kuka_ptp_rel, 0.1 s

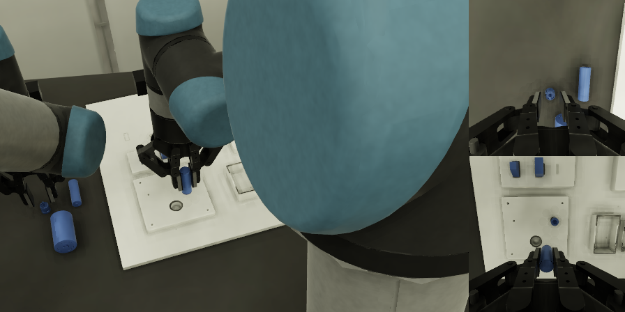R joints -167 -80 121 -132 -90 4, 428 -17 83, 1 0 -100, 14 -99 0, 15. L joints -201 -78 126 -139 -90 -30, 469 212 44, 0 0 -100, 15 -99 0, 25. Camera -126 4 716, 67 -12 -73, -17 -98 0

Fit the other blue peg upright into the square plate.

R: PTP_REL {A1 -0.04, A2 0.75, A3 0.33, A4 -1.11, A5 0.00, A6 -0.01}
R: GRIP(0.0)
L: GRIP(25.0)
